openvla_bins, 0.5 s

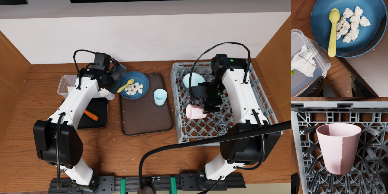R 263 28 717, -11 51 85, -2 -86 51, 91. L -148 -62 788, 18 4 98, 82 54 -17, 28. Camera 849, -1 -50 -87

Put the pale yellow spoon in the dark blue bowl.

128 128 128 128 128 128 254 128 128 128 128 128 128 79
